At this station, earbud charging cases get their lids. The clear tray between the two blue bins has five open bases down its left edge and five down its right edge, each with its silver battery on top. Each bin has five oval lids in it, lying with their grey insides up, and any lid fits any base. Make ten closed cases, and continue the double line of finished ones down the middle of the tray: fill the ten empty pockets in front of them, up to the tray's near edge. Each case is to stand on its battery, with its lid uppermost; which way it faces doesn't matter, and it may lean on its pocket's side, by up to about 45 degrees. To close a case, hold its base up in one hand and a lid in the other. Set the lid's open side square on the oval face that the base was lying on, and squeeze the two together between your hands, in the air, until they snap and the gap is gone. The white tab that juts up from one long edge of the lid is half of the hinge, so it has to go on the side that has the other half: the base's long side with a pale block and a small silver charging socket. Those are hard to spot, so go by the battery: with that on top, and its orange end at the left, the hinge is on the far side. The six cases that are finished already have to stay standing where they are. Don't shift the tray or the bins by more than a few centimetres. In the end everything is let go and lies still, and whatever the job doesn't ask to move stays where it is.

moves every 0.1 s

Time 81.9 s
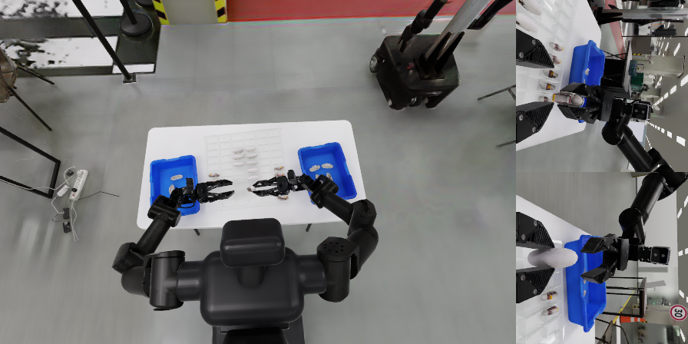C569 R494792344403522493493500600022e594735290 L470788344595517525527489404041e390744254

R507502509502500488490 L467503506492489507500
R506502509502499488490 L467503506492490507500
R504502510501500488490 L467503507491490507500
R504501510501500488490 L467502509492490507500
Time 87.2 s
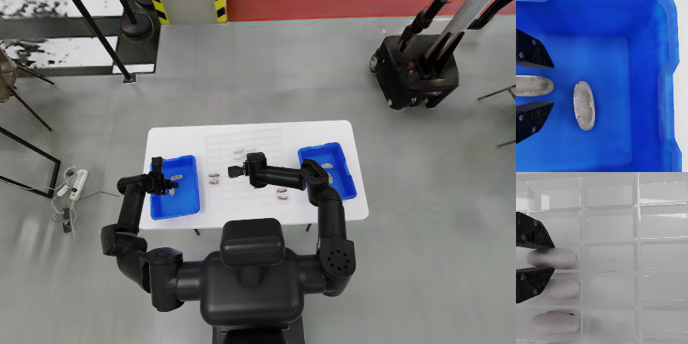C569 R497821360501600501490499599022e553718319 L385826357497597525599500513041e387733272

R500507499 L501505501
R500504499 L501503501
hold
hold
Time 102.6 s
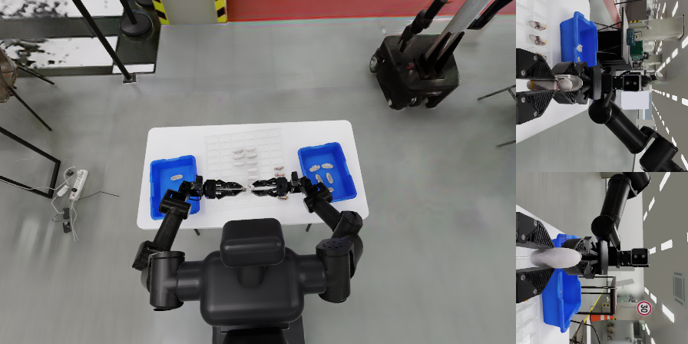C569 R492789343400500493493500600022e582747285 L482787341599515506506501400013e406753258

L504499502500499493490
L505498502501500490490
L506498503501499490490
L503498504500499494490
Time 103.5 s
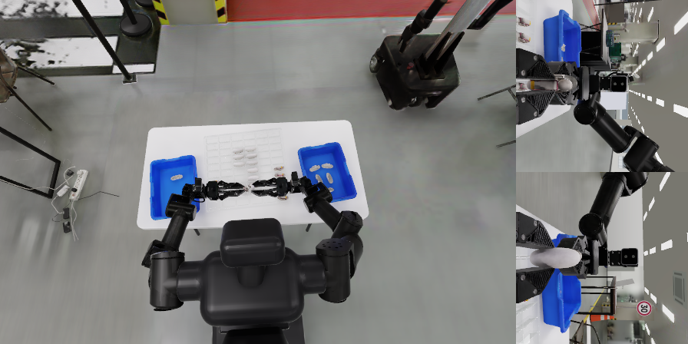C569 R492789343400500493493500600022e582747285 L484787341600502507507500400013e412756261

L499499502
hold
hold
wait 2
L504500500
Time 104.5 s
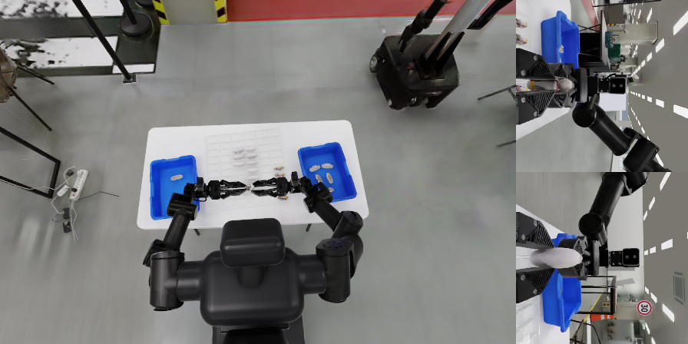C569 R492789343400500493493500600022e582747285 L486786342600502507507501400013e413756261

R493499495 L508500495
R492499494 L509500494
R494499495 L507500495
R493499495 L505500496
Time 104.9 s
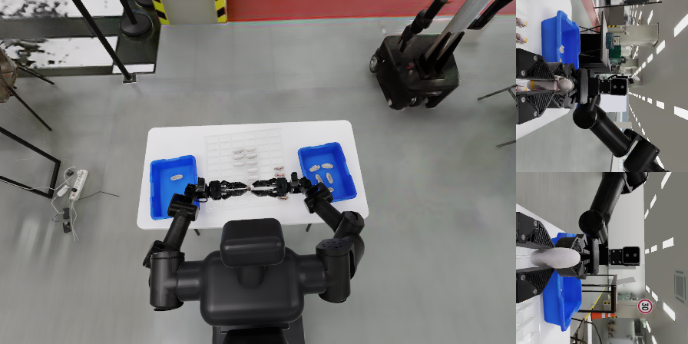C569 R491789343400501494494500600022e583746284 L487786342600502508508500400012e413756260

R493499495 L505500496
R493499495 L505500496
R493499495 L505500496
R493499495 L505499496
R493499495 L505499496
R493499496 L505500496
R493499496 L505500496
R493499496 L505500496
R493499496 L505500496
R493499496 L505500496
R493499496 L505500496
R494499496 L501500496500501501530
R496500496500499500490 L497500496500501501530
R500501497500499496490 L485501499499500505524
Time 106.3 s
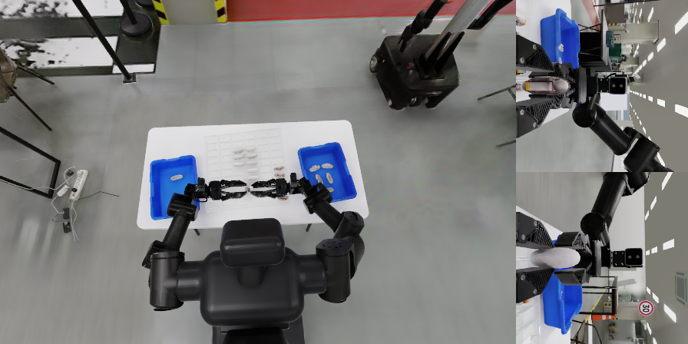C569 R490790342400502493493500600022e584746284 L486786341600503507507500400035e411756260

R505502500501500491490 L474503503498499509509
R510502503502500488490 L467503508499499512500
R509500503502499488490 L467504510498499513500
R508500503502499488490 L467503514498499513500
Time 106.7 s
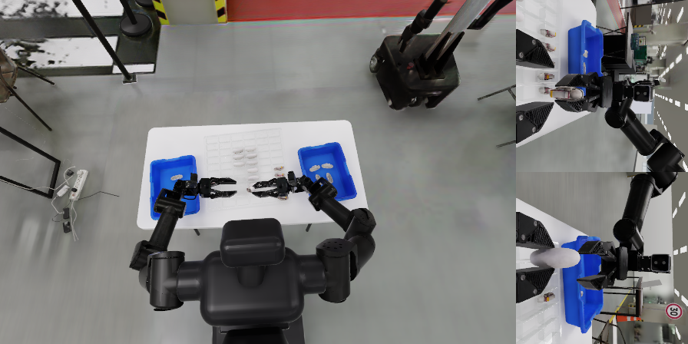C569 R493792342402519493493500600022e593740285 L473788344598520508509498400041e402751259

R508501504502499488490 L468502517499499513500
R508501505502499488490 L469502518499499513500
R507501506502500488490 L469502519499499513500
R505501507502500488490 L470502520499499513500
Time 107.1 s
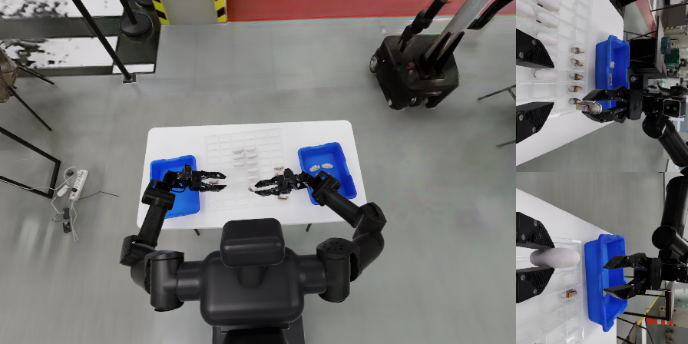C569 R496794344407537493493500600022e599734286 L460789352592538509511497401041e396745264

R504502506501499487490 L470503520498499513500
R502502508501499487490 L470504520498498513500
R501501509502500488490 L471504521499498513500
R500502508502500488490 L471505520498499513500
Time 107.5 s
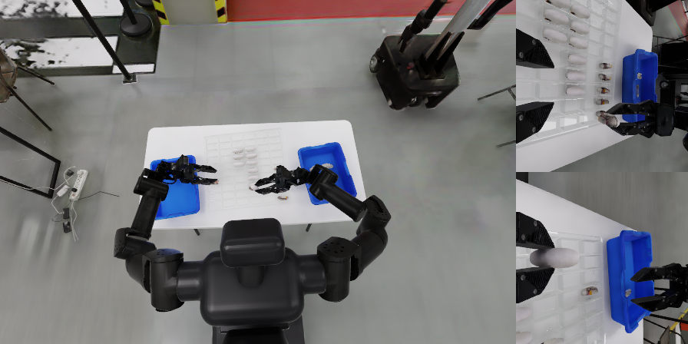C569 R497797346416554493492500600022e600729290 L448791360584554510513497401041e392740270

R501504506502499488490 L470505520498499513500
R500504506502499488490 L469504520498499513500
R499504505502499488490 L468504519498498513500
R496503503502499488490 L467504518498498513500
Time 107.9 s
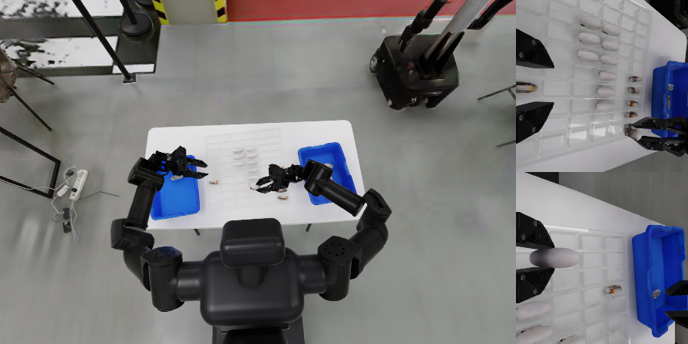C569 R499801348429570494492500600022e599726294 L436793367572569509516496401041e391735277

R494504502502499488490e491500510 L467504515498499513500
R494504502502499489490e489502510 L466504514498499513500
R494503502501499490490 L465504512498498513500
R496504502501499489490 L464504508498498513500
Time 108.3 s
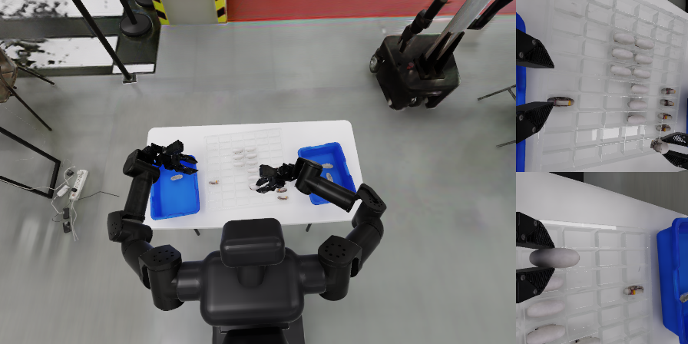C569 R499805349443582496492500600022e595726298 L422795372558581508518496402041e391730283

R495504501501498488490 L464505505498498513500
R495504501501498488490 L463508502498498513500
R495505501502499488490 L464510499498499513500
R495506500502499488490 L467517497498499513500
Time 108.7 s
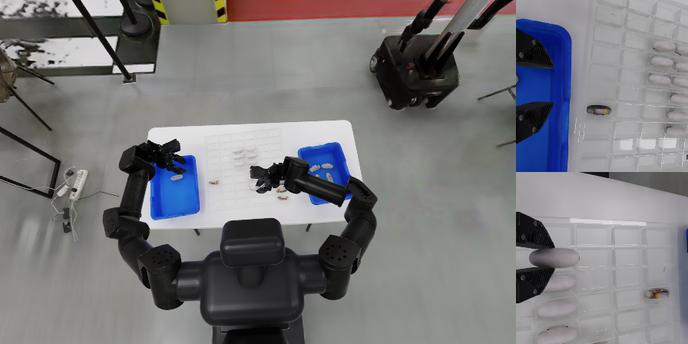C569 R500808350459591497492500600022e588725304 L407798373542591506520498402041e390727285

R494505500501498488490 L471522497498498512500
R496505500501498488490 L476528497497498512500
R497506502501499489490 L481529498497498512500
R497504501501499493490 L492519499498499508500
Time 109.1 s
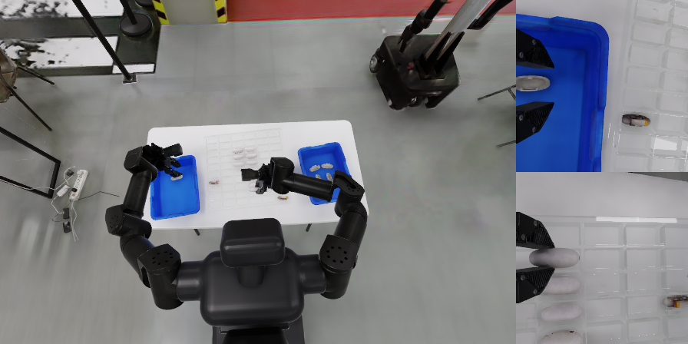C569 R499811349475597498490500599022e579724310 L398808372526596504523498403041e392727287

R497503501501499494490 L494516499499500507500
R499504501501500492490 L493518500499499508500
R497503501501499493490 L494519498498499507500
R497501501500499496490 L497511499499500505500
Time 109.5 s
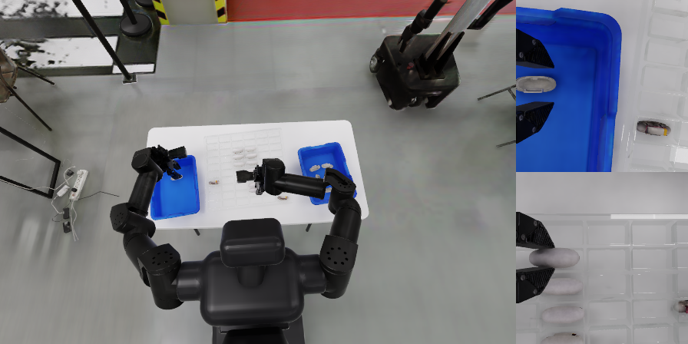C569 R499813349484599499489500599022e573723313 L396815371517599503524498403041e394728289

R499502501500500495490 L497509499499499505500
R498502501501500494490 L497510500499499506500
R496502500501499495490 L499510499499500506500
R498502501500499495490 L498508499499500506500
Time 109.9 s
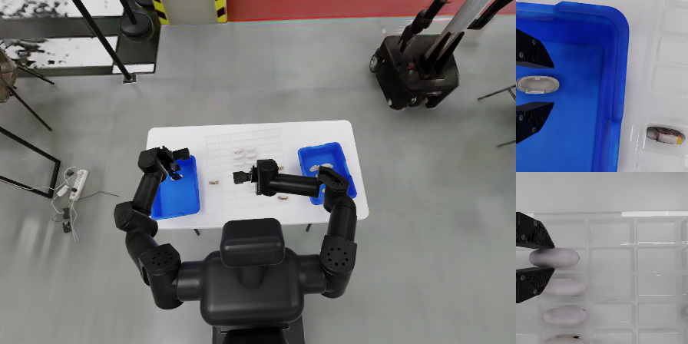C569 R500815349492600499489500599022e568723315 L395818371509600501525499403041e396729290

R498501501500500496490 L499506500500500504500
R497502502501500496490 L500506500500500504500
R498504502501499494490 L497507499499499506500
R498504500501499494490 L500507499499500506500
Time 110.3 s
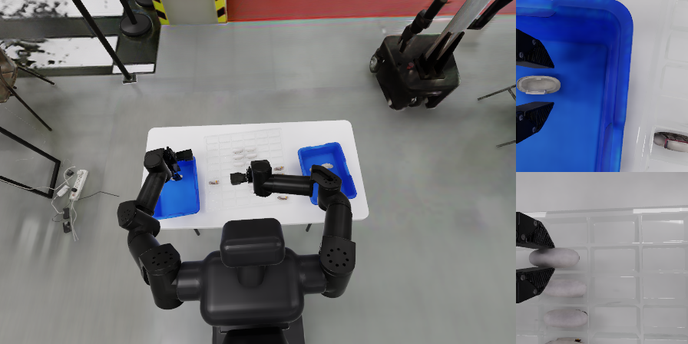C569 R500816350500600500489500599022e563722316 L394821371502600500526500403041e398730290

R498501501 L500504500499500503500
R498500501
R498499502
R497499501
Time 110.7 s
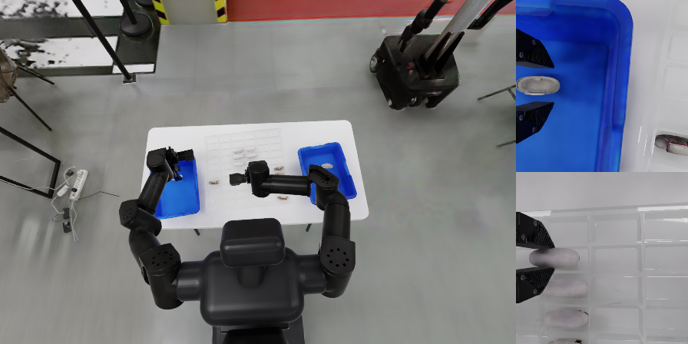C569 R500817350502600500489500599022e561722317 L394821371500600500526500403041e399730291

R497498500
R497498500
R498499501
R498499500
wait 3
R500505500 L500505500
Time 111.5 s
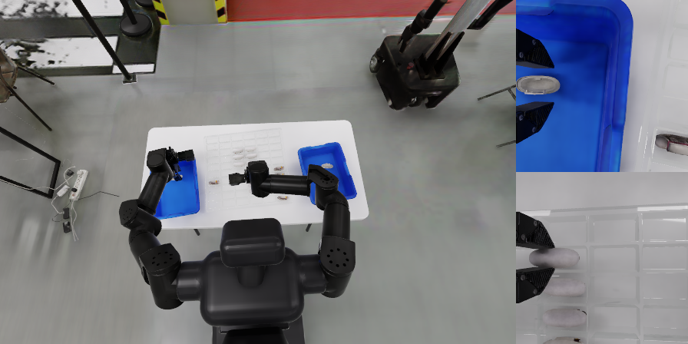C569 R499817350501600501489499599022e561722317 L394822371500600500526500403041e399730291

R500509500 L500509500
R500511499 L500510499
R500510498 L500508499
R501507498 L501506499
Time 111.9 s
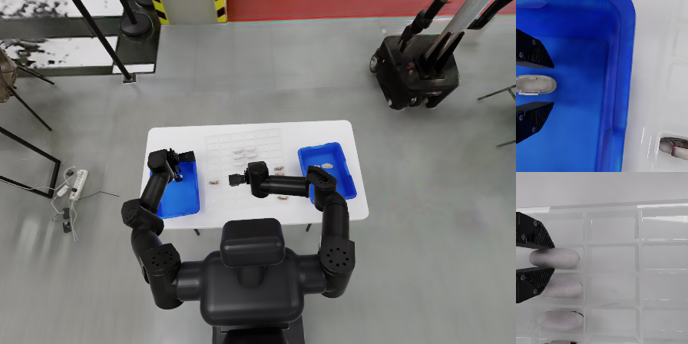C569 R499820350501600501489499599022e560723316 L394825371500600500526500403041e401731292

R501507499 L501506500
R501508500 L501507500
R501509499 L500507500
R501507499 L500505500
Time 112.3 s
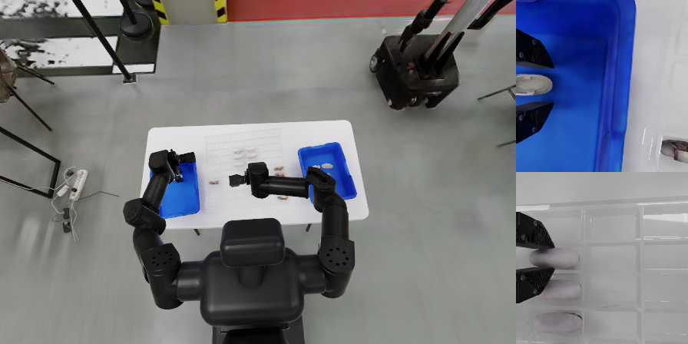C569 R499822350501600501489499599022e560724315 L394827371500600500526500403041e402731293

R501504499 L500502500
R501502499
R500502499
R500502499
hold
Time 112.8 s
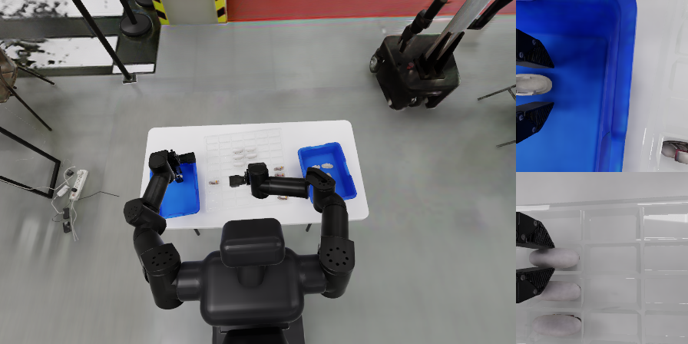C569 R499823350501600501489500599022e560725315 L394828371500600500526500403041e402731293

hold
hold
R500500500500500500515 L500500500500500500474
R500500500500500500515 L500500500500500500474
R500493500500500500513 L500494500500500500481
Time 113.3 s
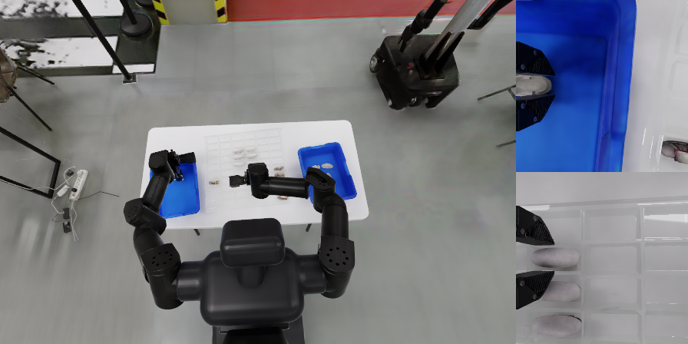C569 R499822350502600501489500599033e560725315 L394827371500600500526500403022e402731293

R500487500500500500506 L500487499500500500493
R499479501499500505500 L502471498501501494493
R501475502499501510500 L504459496502501488493
R502475504500502512500 L504458496503500488490
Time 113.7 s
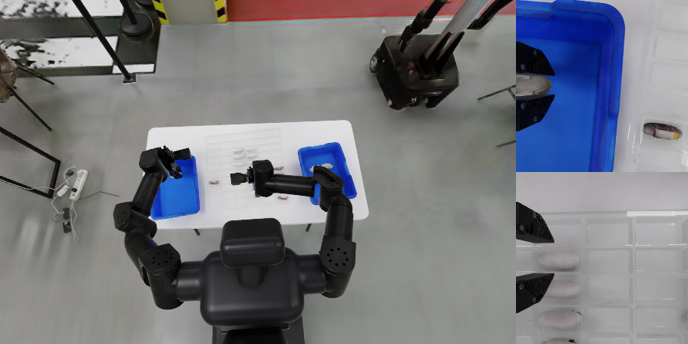C569 R498815349492600499489500599037e566723315 L397815370511599501525499403022e394729288

R499479501499501512500 L508464494502501489490
R499483499499501511500 L511468492502501489490
R498479500499501514500 L516466490502501488490
R495476499498501516500 L522465485502502485490
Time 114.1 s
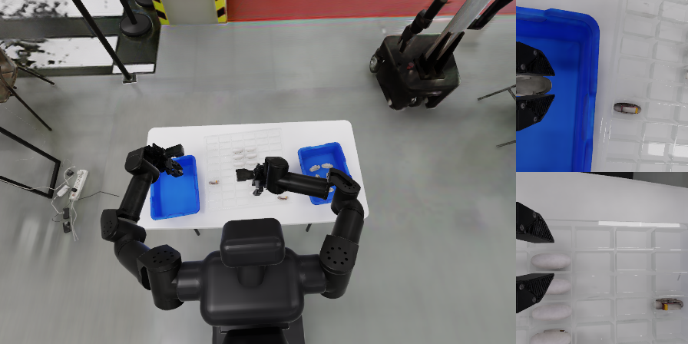C569 R495806348473596497489500599037e578723311 L404800367530595504522497403022e387726281

R495475500499502517500 L523471485503502484490
R492476498499501517500 L520479485502501485490
R492480497499501516500 L522485484502501485490
R490482497499501516500 L523486484502502484490
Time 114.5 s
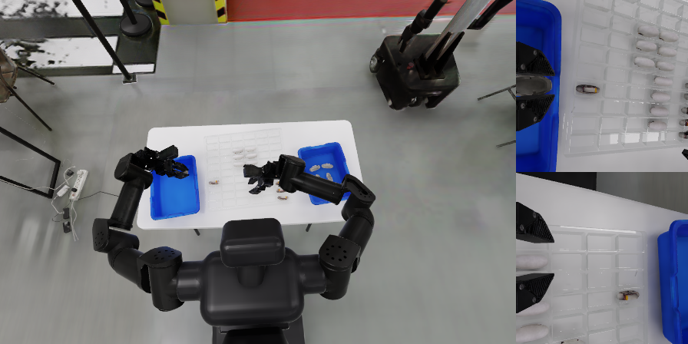C569 R490797347450587495489499599037e588725305 L415791362552585507519496402022e382727273

R491487497498501517500 L524490482502502484490
R493490498498502517500 L524492483502501485490
R495494498498502516500 L525494482502501485490
R493494498499501515500 L526495482502501484490
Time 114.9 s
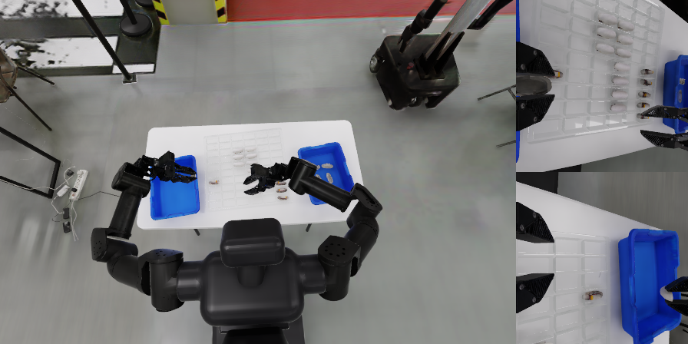C569 R484792345430571493489499599037e593729298 L426786356571570509516496401022e381730266

R493495499498502515500 L526496482501502484490
R492495499498502516500 L528496482501502484490
R493498500498502516500 L528496484502501484490
R492498499498501516500 L527497484502501484490
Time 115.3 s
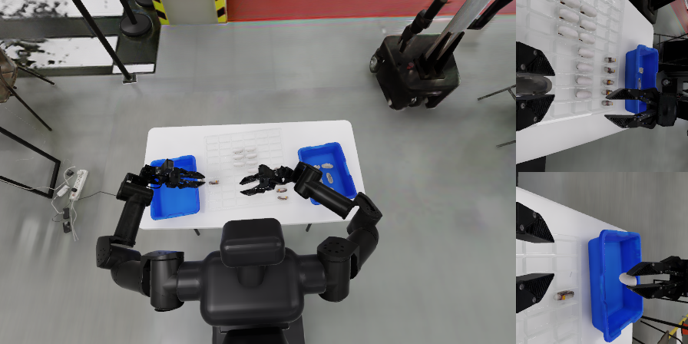C569 R479789344415552493491499600037e593734292 L439783350586551509512497401022e384735261

R488497498498501516500 L528497484501502484490
R486497498498501516500e485522487 L528497485501501484490
R486498498498501516500e480523488 L529497486502501484490
R487499499498501516500 L528498487501501485490
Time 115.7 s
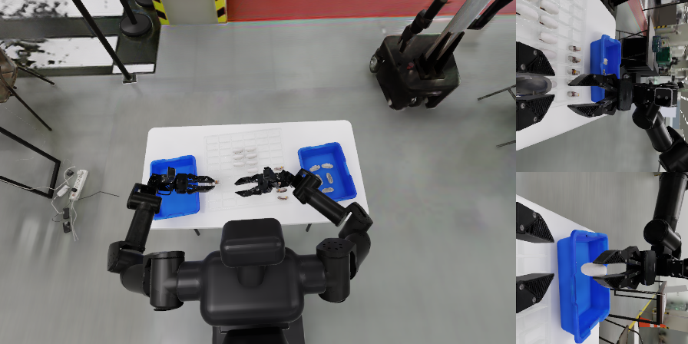C569 R473787342405529492491498600037e587742287 L451781344595529508509498400022e390742257

R493501500498501509500 L517500492500501491490
R494501501498501508500 L514500494501501492490
R492497501499500510500 L516498495501501490490
R492501499499500509500 L517499495500501490490
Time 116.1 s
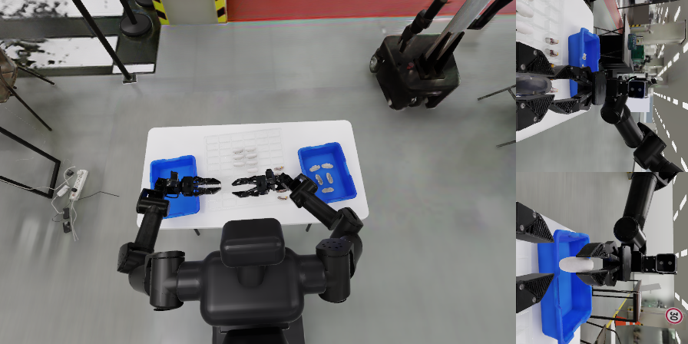C569 R469787342402516491491499600037e580747286 L458780343599515507507499400022e395747257

R496500501499501506500 L511501496500501494490
R495500502499501506500 L509501497500501495490
R494499501499500507500 L508500498501501494490
R493500500499500506500 L508500499501501494490
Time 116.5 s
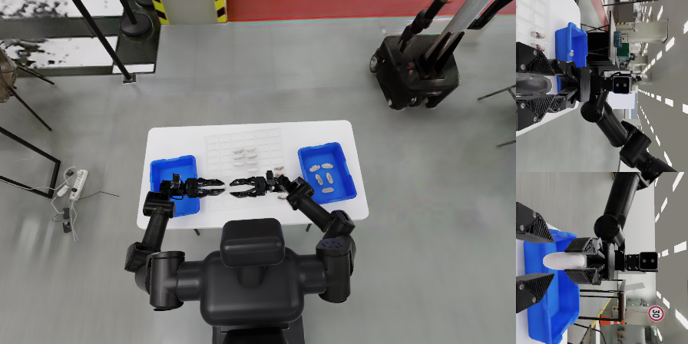C569 R466787342401506491491500600037e574750285 L462780341600506506506500400022e400750258

R495500501499501505500 L508500499500500494490
R496499501500501504500 L506499499500500496490
R496500501 L505500499
R495499501500500502500 L506500499500500498490
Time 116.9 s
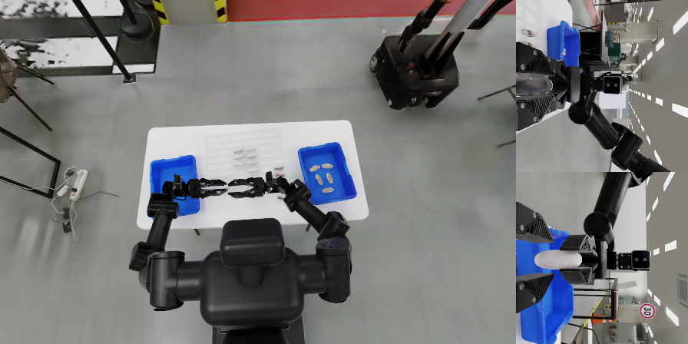C569 R464787341400502492492500600037e570751285 L464779341600501506506500400022e402751259

R495499501 L506500499
R498499501 L503501499
R500498502 Le497498503
R501498502 Le497497503
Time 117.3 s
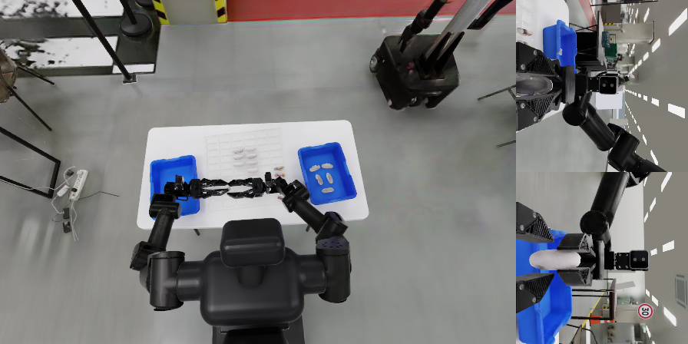C569 R463787341400501492492500600037e569752285 L466779341600500506506499400022e403752259

R501498502
R501498502
R501498502
hold
hold
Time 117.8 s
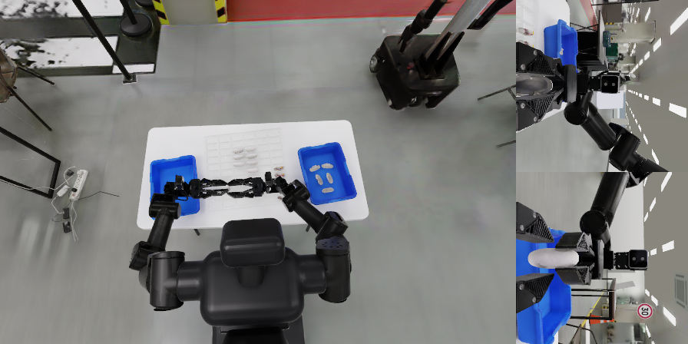C569 R463786342400501492492500600037e569752285 L466779341600500506506499400022e403751259

hold
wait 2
R501500500500500500463
R502499499500500500463
R502500499500500500474
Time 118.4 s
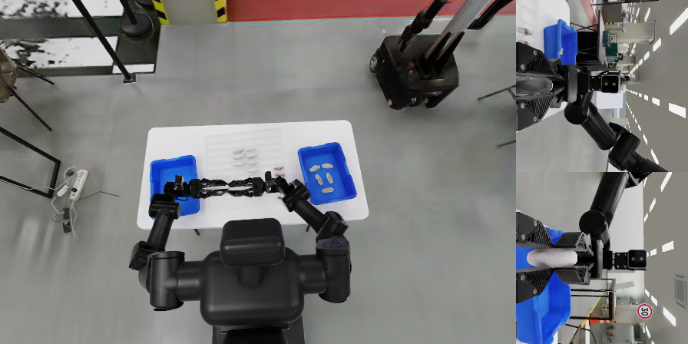C569 R463786342400501492492500600022e569751285 L466779341600500506506499400022e402751259

R501500500500500500478
R501500499500500500478
R501501499500500500478
hold
R503500500 L498501500500500501514
R504500500 L497501500500500502512
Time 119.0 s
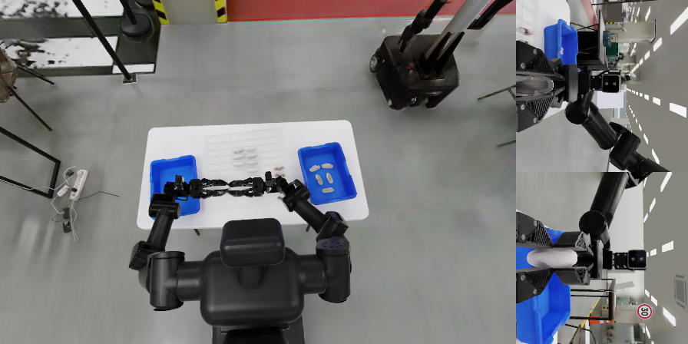C569 R464786342400500492492499600022e570751285 L465779341600501506506500400027e401751259

R512501500 L489502501500500508509
R519502501 L484503501499500513500
R525503502 L479506503499500517500
R527505502 L477509505499500519500
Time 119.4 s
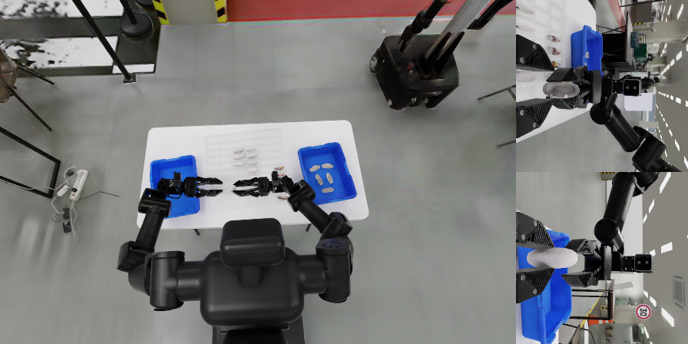C569 R472786342400500491491499600022e573751284 L458783343597522507507499400033e394746258

R528506502 L478510509499500520500
R529506502 L481511513499501520500
R529507502 L485512516500501519500
R529507502499502499490 L488513518500500519500
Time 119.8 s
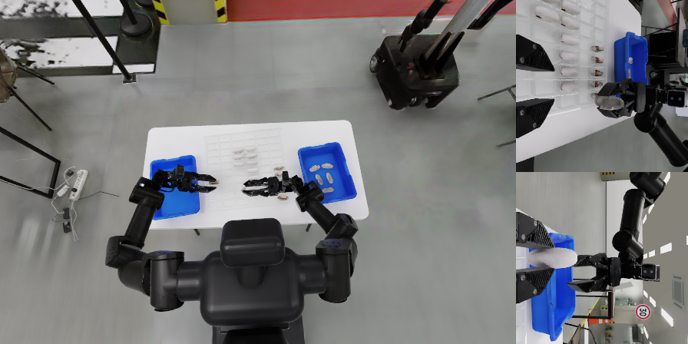C569 R483787343400500492492499600022e577750283 L449789348586550506508499400033e388739262

R525507502 L491514518499500519500
R522506501 L493514519499501519500
R515505501 L494515519499501519500
R513505501 L496515519500501518500
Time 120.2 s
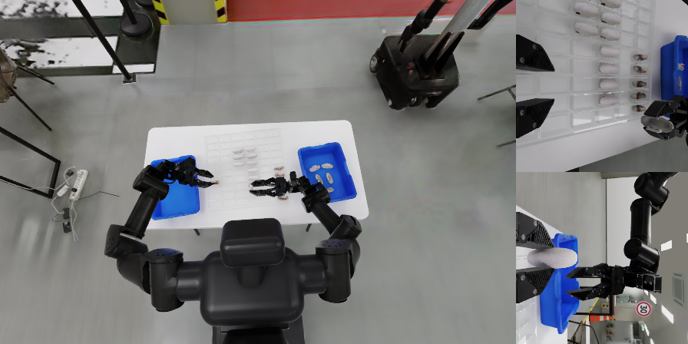C569 R490788343400500493493499600022e580749282 L443798356568573505509499400033e388736270

R507503500 L499517516500501518500
R503503501 L499520514499500519500
R501502500 L501521512499501519500
L502522510499501518500
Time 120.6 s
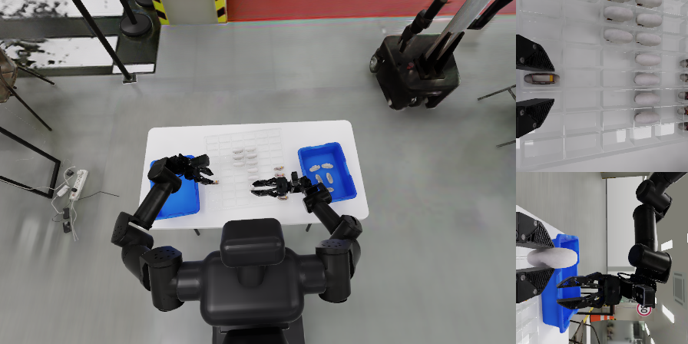C569 R492789343400500493493500600022e580749282 L441807362543590504510500400033e392735278

L502522507498501517500
L502520503498501514500
L503516502499500511500
L503509500499500506500
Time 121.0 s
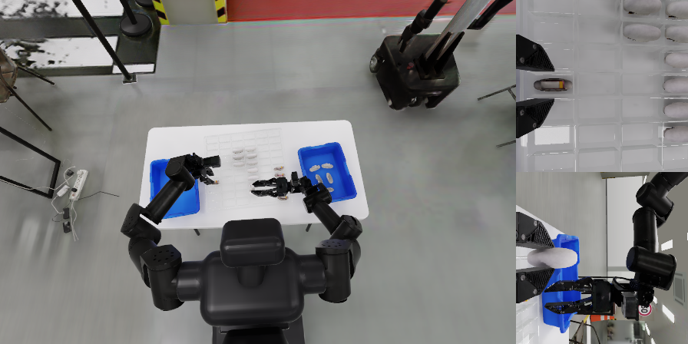C569 R492789343400500493493500600022e580749282 L440815363525597503510500400033e398736284

L504507499499501506500
L501508501499500509500
L505508499499500508500
L504507499499500507500
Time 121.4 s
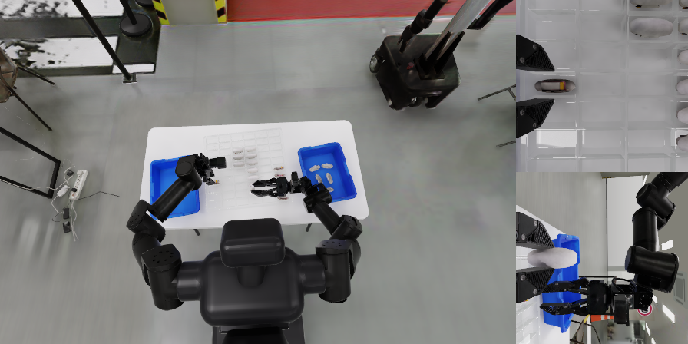C569 R492789343400500493493500600022e580749282 L439818364514599502510500401033e402736287

L502506499499501505500
L503506499499501507500
L501506499499500509500
L505506499499500508500
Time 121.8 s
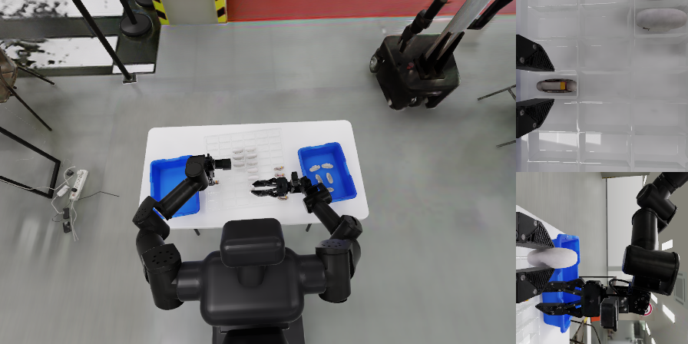C569 R492789343400500493493500600022e580749282 L439820364502600501510501401033e405737290

L503503499499500504500
L504501499
L502500500
L503500499
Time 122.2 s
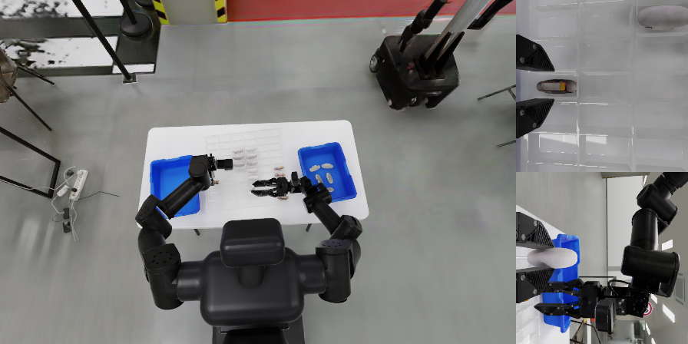C569 R492789343400500493493500600022e580749282 L439821364499600500510500401033e407737291

L503500499
L503500499
L503500499
L502500499
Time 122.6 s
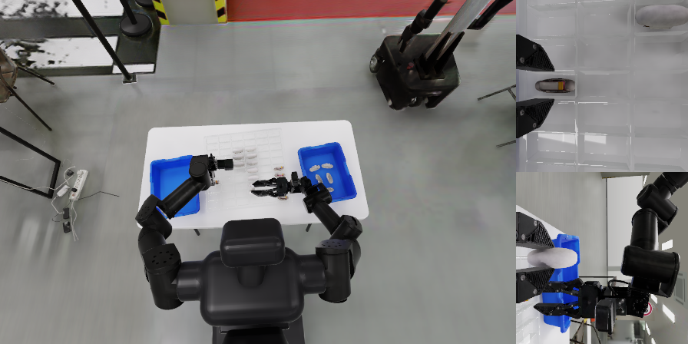C569 R492789343400500493493500600022e580749282 L440821364500600500510500401033e407737291

hold
hold
L501502499500499500486
L501504499500497500486
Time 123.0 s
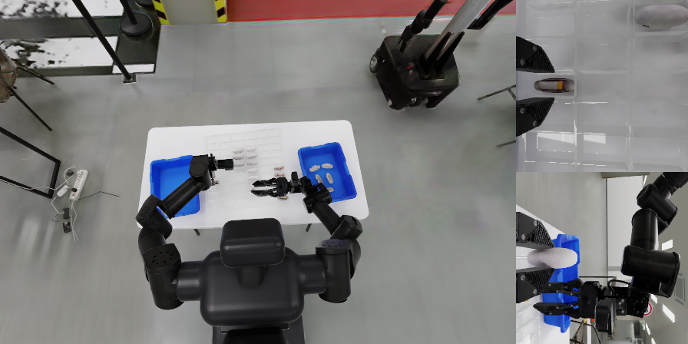C569 R492789343400500493493500600022e580749282 L440821364500600500511500401026e408737291

L500506499500497500489
L499508499
L499507499
L499508499
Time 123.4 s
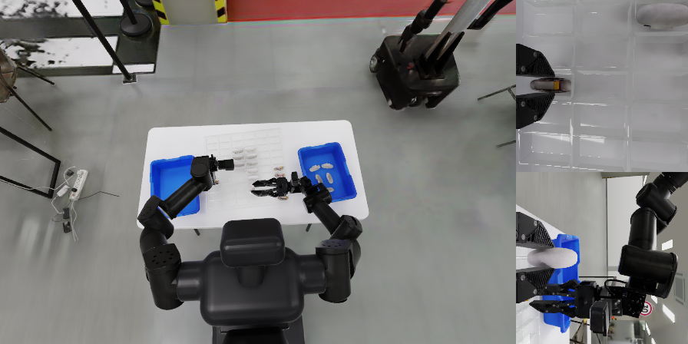C569 R492789343400500493493500600022e580749282 L440823364500600500513500401019e409738291

L499508499
L499507499
L500504499
L499502499
